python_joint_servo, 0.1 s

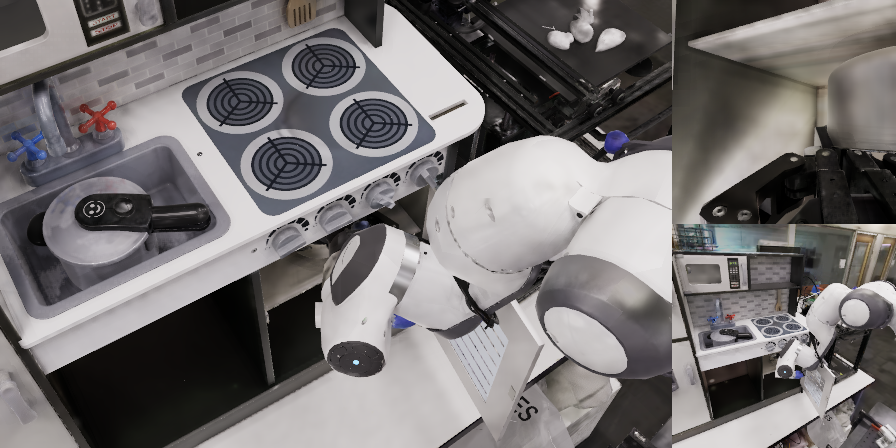R joints 9 40 -4 -112 -116 129 152, 704 -72 332, 68 -64 -37, 68 73 -1, 5. Camera 163 470 1344, 43 -40 -81, -68 -73 0
arm.servo_j([0.165, 0.691, -0.065, -1.957, -2.018, 2.249, 2.654])
arm.gripper.move(0.005)

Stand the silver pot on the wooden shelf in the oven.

arm.servo_j([0.108, 0.730, -0.026, -1.916, -2.069, 2.289, 2.656])
arm.gripper.move(0.000)
